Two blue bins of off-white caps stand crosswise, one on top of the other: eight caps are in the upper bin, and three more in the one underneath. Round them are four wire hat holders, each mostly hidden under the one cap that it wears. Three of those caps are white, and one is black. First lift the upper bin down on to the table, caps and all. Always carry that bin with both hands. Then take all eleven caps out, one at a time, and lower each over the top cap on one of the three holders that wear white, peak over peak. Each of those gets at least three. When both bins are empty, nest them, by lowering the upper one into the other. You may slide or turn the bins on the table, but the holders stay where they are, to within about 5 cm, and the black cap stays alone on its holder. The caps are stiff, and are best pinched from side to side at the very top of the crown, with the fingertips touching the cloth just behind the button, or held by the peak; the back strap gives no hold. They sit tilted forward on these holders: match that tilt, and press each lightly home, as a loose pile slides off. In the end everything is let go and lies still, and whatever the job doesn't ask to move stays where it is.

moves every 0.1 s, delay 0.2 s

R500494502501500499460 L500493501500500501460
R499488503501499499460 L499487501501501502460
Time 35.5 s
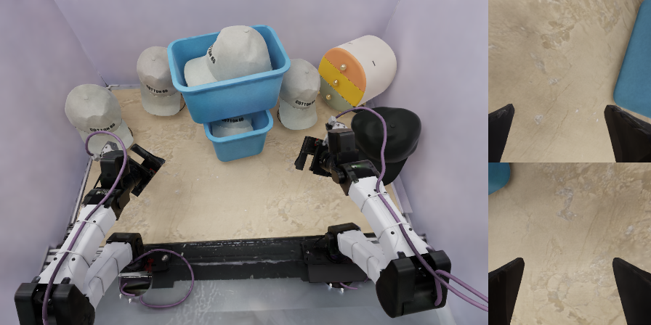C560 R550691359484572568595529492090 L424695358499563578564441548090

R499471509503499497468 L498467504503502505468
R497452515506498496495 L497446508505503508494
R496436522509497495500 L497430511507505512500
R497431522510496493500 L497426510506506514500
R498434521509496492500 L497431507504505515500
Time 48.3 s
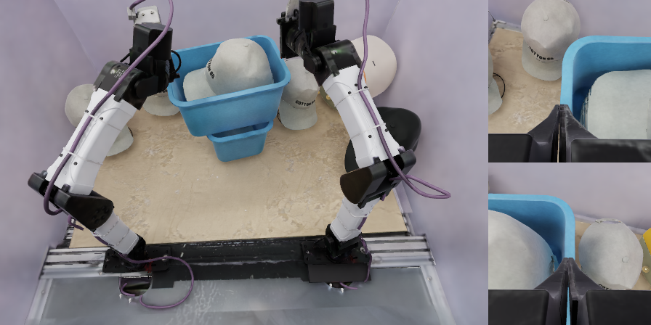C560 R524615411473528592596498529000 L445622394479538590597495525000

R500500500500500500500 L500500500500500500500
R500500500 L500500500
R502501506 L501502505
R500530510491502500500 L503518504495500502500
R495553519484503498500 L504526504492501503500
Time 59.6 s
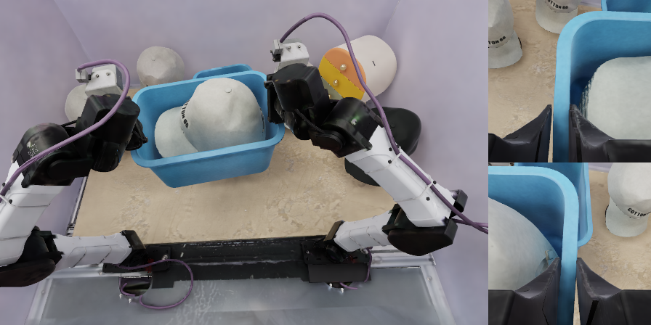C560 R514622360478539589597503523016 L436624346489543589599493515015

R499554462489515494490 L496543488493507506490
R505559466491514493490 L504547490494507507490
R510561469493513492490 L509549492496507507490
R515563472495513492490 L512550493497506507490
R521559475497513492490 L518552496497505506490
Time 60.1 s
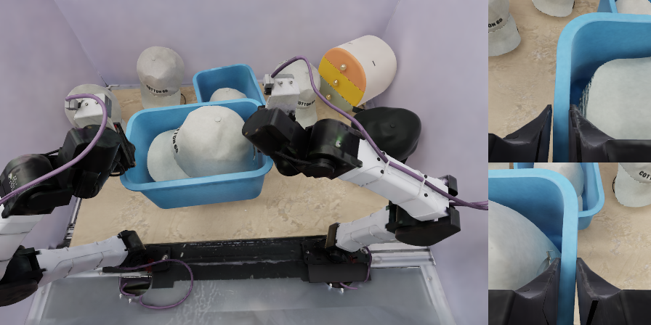C560 R510632347483544588599507515015 L431634339496546589599492508015

R523555478499512492490 L520551498498505504490
R523553482500511492490 L520550499499504504490
R521552484502511491490 L519552501499504503490
R519552486502511491490 L517551503499504503490
R517547488503511491490 L516548505499504503490
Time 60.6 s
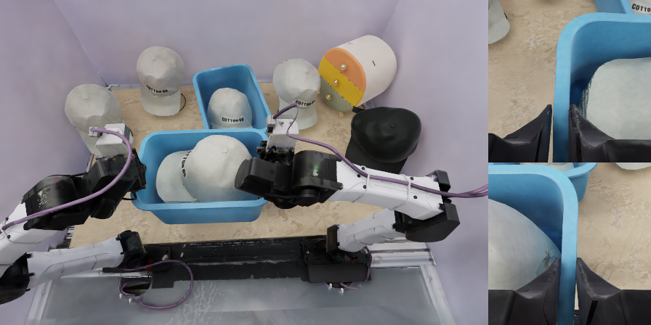C560 R514651338490549587599508507015 L434651336502546589600494501015

R516546490504511491490 L515546508499505503490
R515543491505511490490 L515543509499506503490
R513541493505510489490 L514541510499506502490
R513532496506508489490 L513533509499505502490
R514526499506506489490 L514528508499504501490
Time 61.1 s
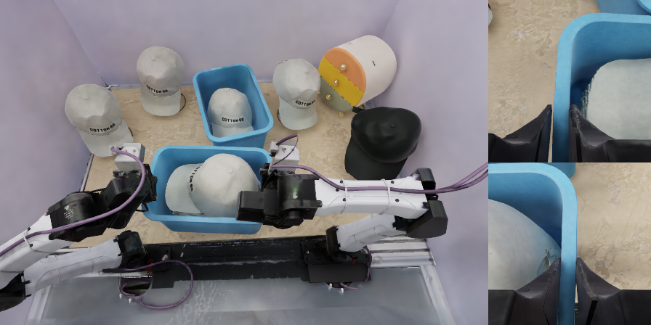C560 R516667332497551586600509498015 L436667336506546589600495495015

R514521501506505488490 L514524506499503501490
R513519502506504488490 L513523505498503501490
R511518503506503488490 L511522504498502501490
R510517503507503489490 L510521504497502501490
R510516503506502488490 L510521503497502500490
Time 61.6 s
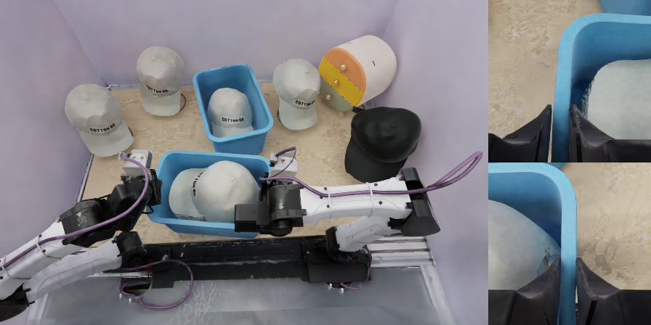C560 R516675331501552585599509493015 L437674338508544589600497492015

R510515502506502488490 L510521503497502500490
R511515502506502488490 L510521503497502500490
R511513502506502488490 L510518503497502500490
R511510502506502488490 L510515502497502500490
R511508503506501488490 L510513502497502500490
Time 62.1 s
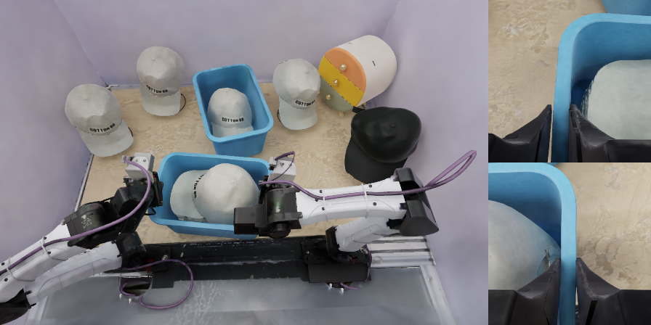C560 R516679331502552585599509492015 L437678338508544589600497492015

R511506503507501488490 L510512502497502500490
R511507503507501488490 L510512502497502500490
R511507503507501488490 L510512502497502500490
R511506502506501488490 L510512501497502500490
R511506502505501489490 L510510500497502500490
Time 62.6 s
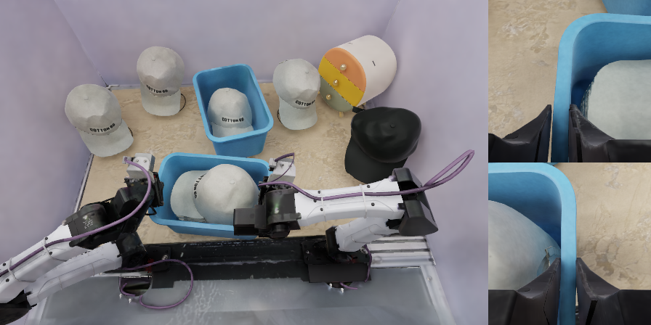C560 R516679331502551586599509492015 L437679338508544590600497492016

R511506501502501490490 L509508499497503500490
R510506500500500492490 L508507498497503499490
R509506499498500493490 L507507498497503499490
R509507498497500493490 L507506498496503499490
R509507498497500493490 L507506497496503499490
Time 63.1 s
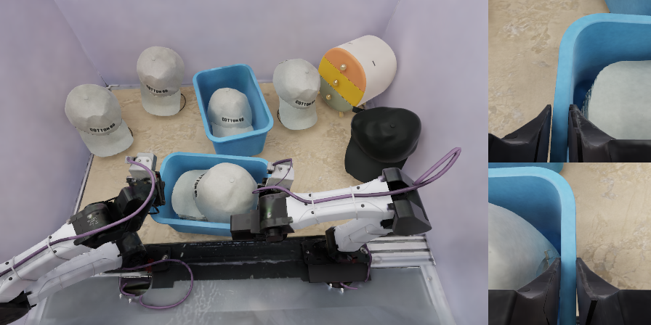C560 R517679332505544590599507491015 L437680339506544590600498494016

R508507498497500493490 L507505497497503499490
R508507497496500494490 L507505497497503499490
R508507497496500494490 L506505497497502499490
R507506497496500494490 L505505497497502499490
R507506497496500494490 L505505497497502499490
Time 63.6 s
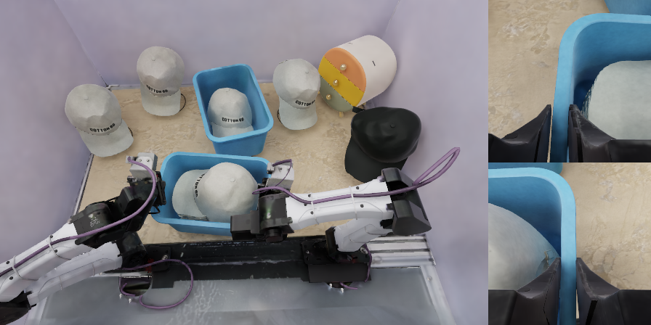C560 R517679332505543590599506491015 L437680340506544590600498494016

R506506497496500495490 L504505497497502500490
R505506497496500496490 L504504497497502499490
R505506496496500496490 L504504497497502500490
R505506496496500496490 L504504496497502499490
R505506496496500496490 L504504496497502499490
R505506496496500496490 L503504496497502499490
R505506496496500496490 L503504496497502500490
R505506496495500496490 L503504496497502500490
R505506496495500496490 L503504496497502500490
R505506496496500496490 L503504496497502500490
R505506496496500496532 L503504496497502500531
R505506496495500496532 L503504496497502500531
R505506497496500497529 L503504496497502500528
R502497500 L497502497
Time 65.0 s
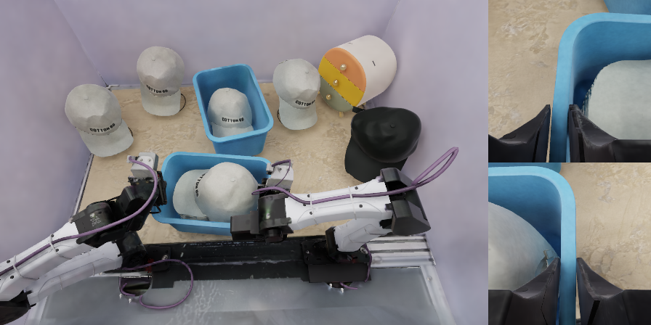C560 R518682331507545589600500492044 L440681339509545589600498491044

R501493502501501503500 L494500498
R500492503502501504500 L493499499
R500492503502501503500 L493499499
R501488505502501503500 L494495499
R500485506502501502500 L496491500
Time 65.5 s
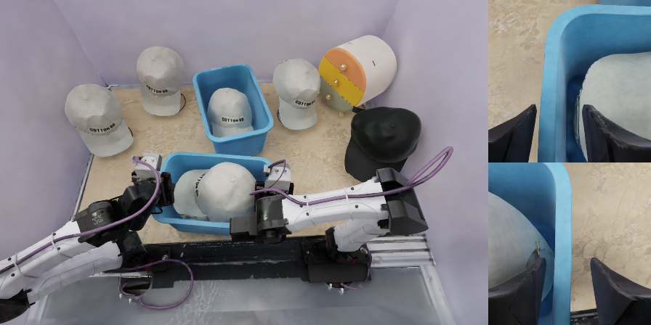C560 R518683331508548588600498492046 L440681339511547588599496490046

R501474512 L497478501
R501463517 L497468502
R503453522 L498458501
R505447524502499498500 L498456501
R505462518502499496500 L497471500499499503500
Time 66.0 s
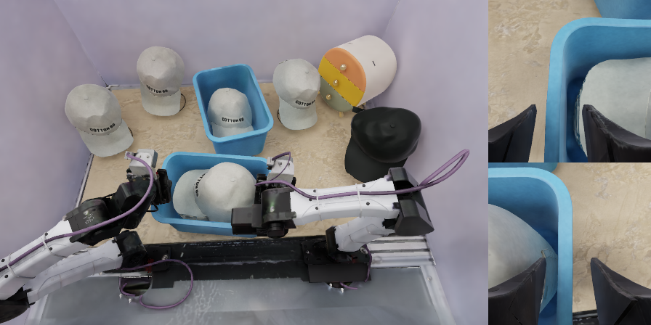C560 R518674334506548587599504491046 L440672339511545588599495490046

R504478511502498495500 L496488500499499504500
R503492505502498494500 L495502499499499504500
R501496504502499495500 L496504500499499504500
R501496504502500497500 L497502501
R500496504502501498500 L498502501
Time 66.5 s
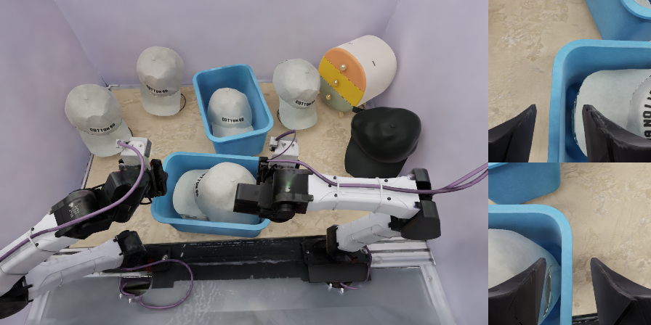C560 R519666337506548588600503492046 L440664339511546588599495491046

R500496504 L498501501
R499497504 L499501501
R499498504
R500499502
hold
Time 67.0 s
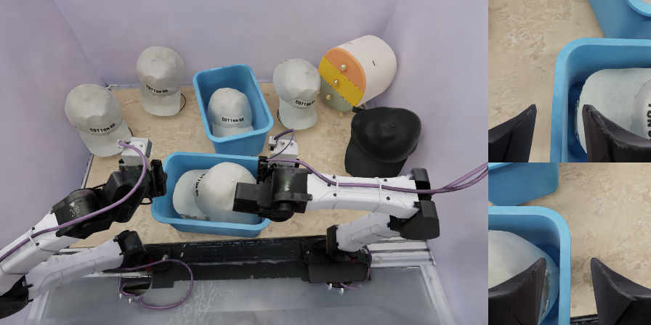C560 R519665338507547588600501492046 L439665339509547588600497491046

hold
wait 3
R499494502500499501500
R499488503499497501500
R497482516496499504500
R495479527492500508500
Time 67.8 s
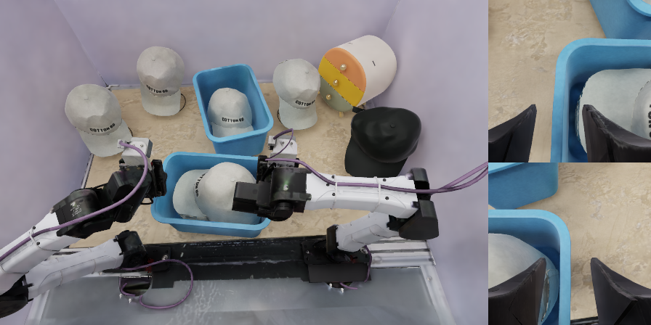C560 R519664339507546588600500492046 L439665339509546588600497491046

R493482527491500509500
R484489528491497509500
R476496529492494508500
R474500535492494508500
R469502540494492507500
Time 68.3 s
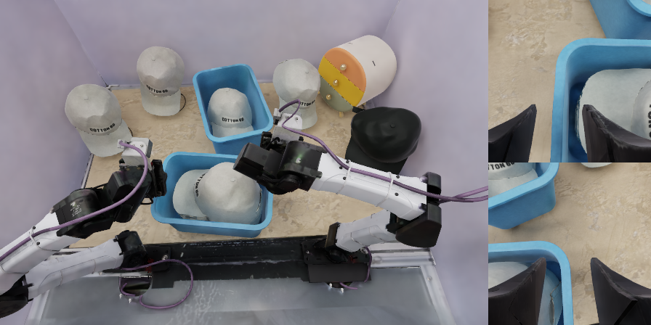C560 R521657350511551585599503485046 L439665339509546588600497491046

R466502541496490506500
R464500541498489506500
R463498543500489506500
R463497544502488506500
R464496544503488506500
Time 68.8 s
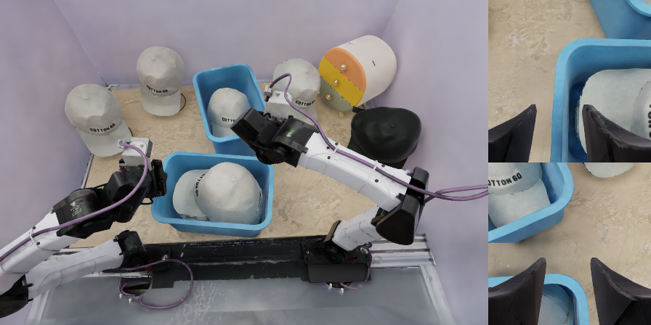C560 R516658365511556582599503485046 L439665339509546588600497492046

R464495545504488506500
R463493547504488506500
R463492547505488506500
R463493547505488506500
R464493547506488506500
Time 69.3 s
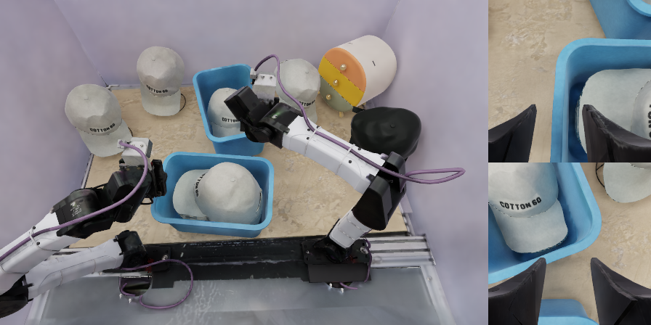C560 R508660381507556583600501491046 L439665339509546588600497492046

R465492546506488505500
R465492547507488505500
R465491547507487505500
R465491547507487505500
R465491547507487505500
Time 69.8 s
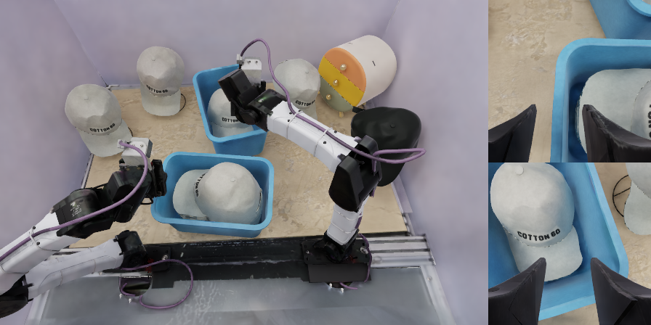C560 R500661397502553585600500498046 L439665339509546588600497492046

R465492547508488505500
R467492544508488505500
R472491533507489505500
R474492528506490505500
R476491524506490505500
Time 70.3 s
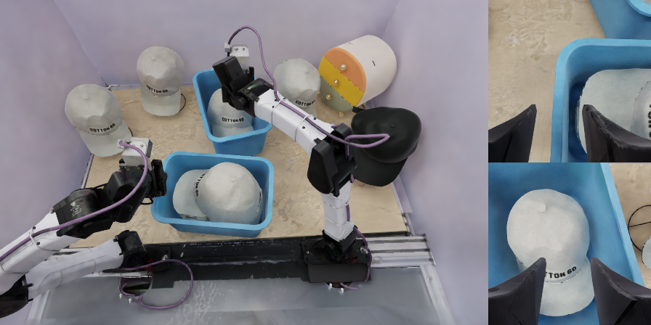C560 R493663413497550586600498505046 L439665339509546588600497492046

R476490524506491506500
R478493522506491505500
R480494519505492505500
R481492516506492505500
R480490515506492506500
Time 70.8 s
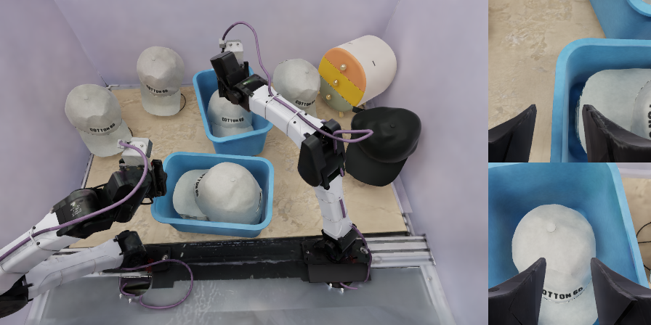C560 R489665420494549587600497509046 L439665339509546588600497492046

R481490515506492506500
R481489516506493507500
R482490515505493506500
R483490512505493506500
R484489509505494506500
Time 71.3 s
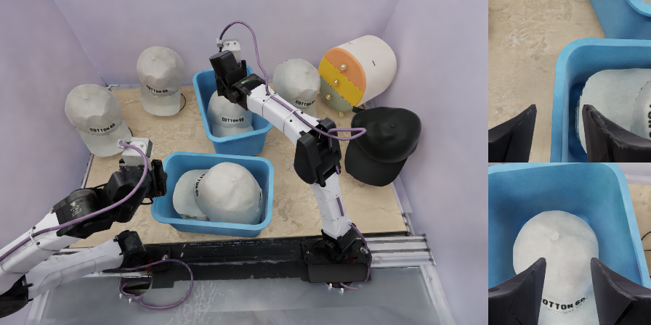C560 R488666423492548587599496511046 L439665339509546588600497492046

R485489507504494506500
R485489506505494506500
R485489506505494506500
R486490506504494506500
R487491505504495506500
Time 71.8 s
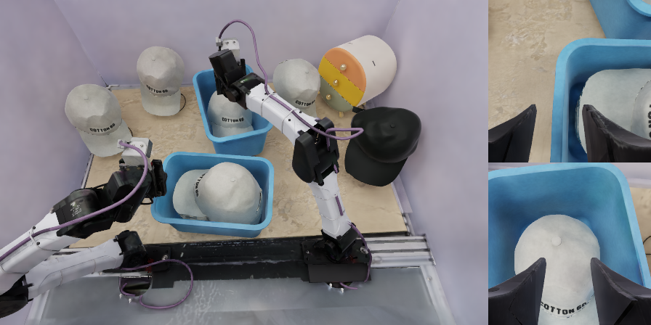C560 R486666425491547588599497512046 L439665339509546588600497492046

R491493504503496504500
R494495503502498503500
R498498501
hold
hold
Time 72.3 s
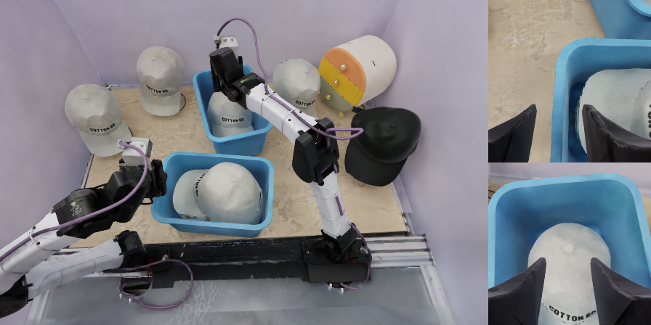C560 R483663426485544588599501517046 L439665339509546588600497492046

R502501500
R502501500
R501501499
R501501499
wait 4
R500509507
R500516515
R499525521
R498527523
R497522521
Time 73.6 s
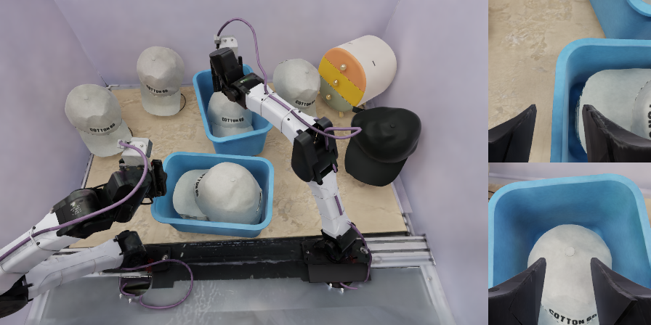C560 R483668429486545588599501516046 L439665339509546588600497492046

R494507515503498502500
R493499513504498503500
R492495511505498503500
R493497511504498503500
R494502510503498502500
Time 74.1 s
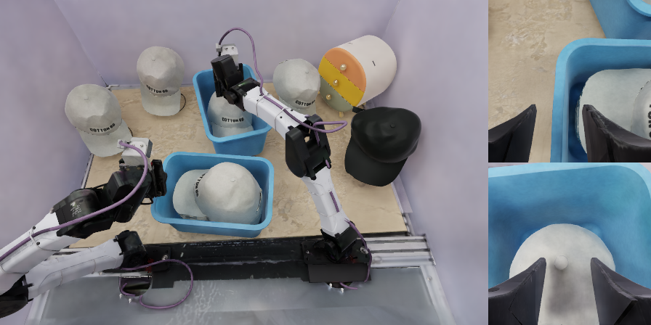C560 R484677433488548587599499514046 L439665339509546588600497492046

R495504510503498502500
R495503510503498502500
R495502509503498502500
R495502508503498501500
R496501506502498501500
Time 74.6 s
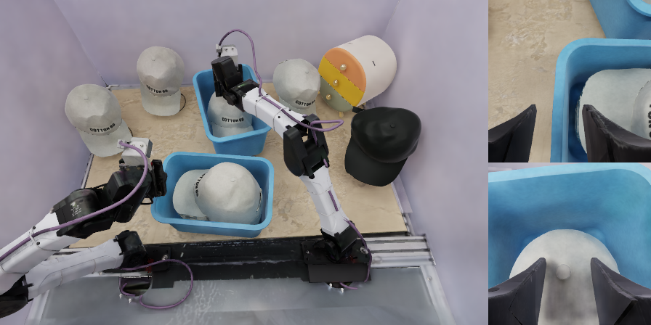C560 R483679435487547588599500514046 L439665339509546588600497492046

R496500505
R496500504
R496500504
R496499503
R497499503
R497499503
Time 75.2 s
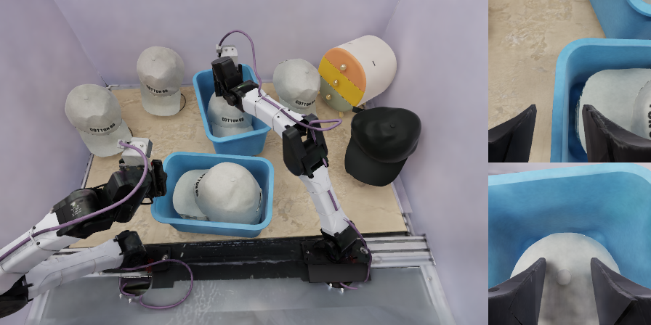C560 R483680436487546588599501515046 L439665339509546588600497492046

R498499502
R498499501
hold
hold
hold
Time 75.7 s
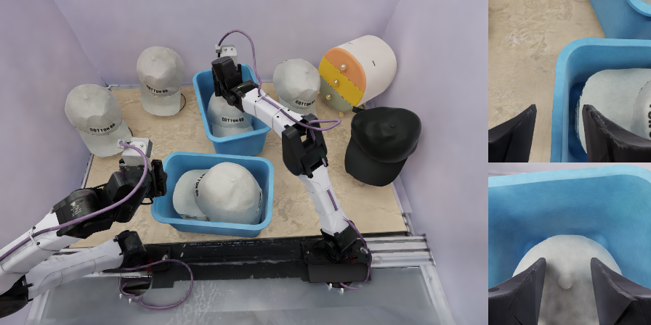C560 R482680437485545588599501516046 L439665339509546588600497492046

R500498500501500500460
R500499500501500500460
R500499500500500500467
R500500499500500500485
R501500499500501500485
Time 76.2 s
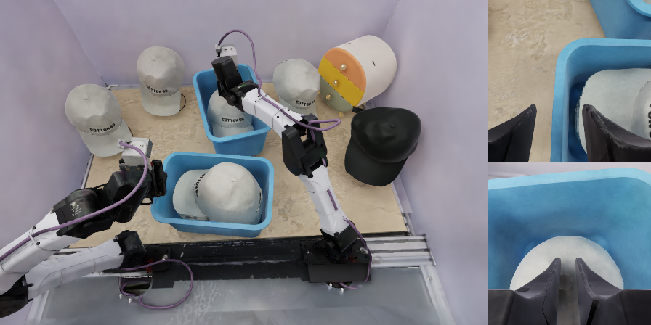C560 R482680437485545588599501516016 L439665339509546588600497492046

R500500499500500500485
R500496500
R499492501
R499479501
R499467501500499500490
R500456497502498500490
R502451492503498500490
R504450485505498500490
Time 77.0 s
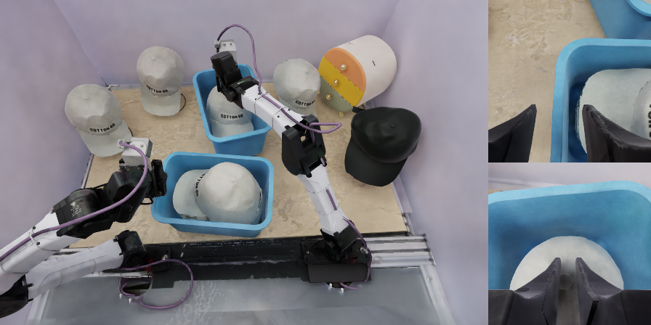C560 R481674438484543589599502517016 L439665339509546588600497492046

R505440480509498500490
R505422473515498502490
R505425476515499503490
R504414475520499505490
R503412474523500506490
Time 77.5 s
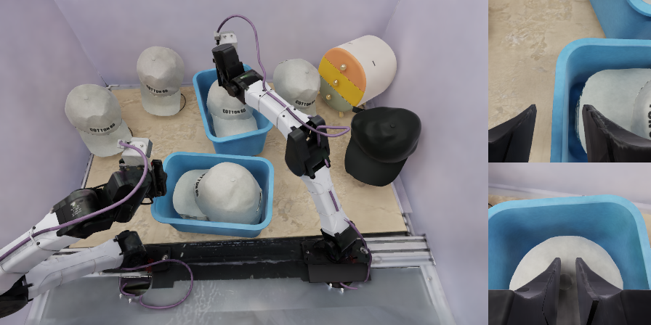C560 R483665435483540590598499519016 L439665339509546588600497492046

R505416468524500506490
R503430474520500505490
R503424472522500507490
R505420469524500507490
R508420461525500507490
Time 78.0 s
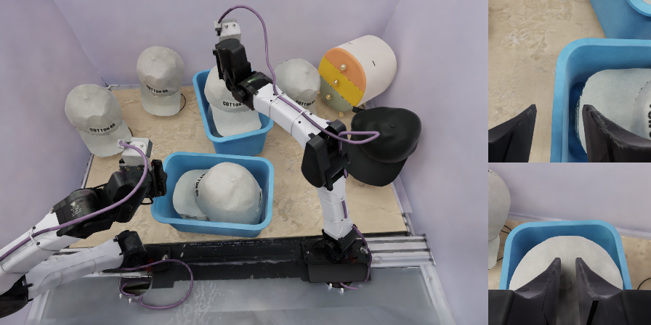C560 R484644427480521596598499521016 L439665339509546588600497492046

R506430468521500506490
R507423465523500508490
R507440476518501507490
R506461481512501504490
R503472487507501504490
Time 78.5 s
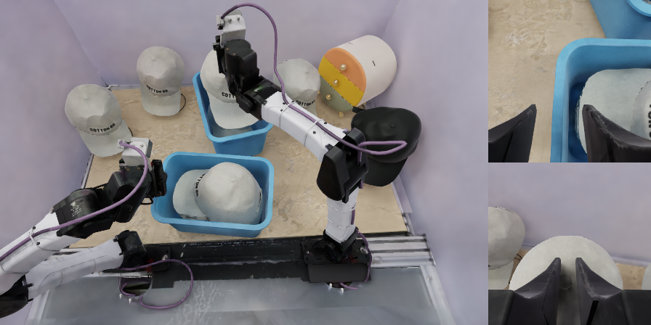C560 R486626418478499598598499522016 L439665339509546588600497492046

R502480490504500503490
R501483490503500502490
R501483490503499502490
R501484490503499502490
R502485492503500503490
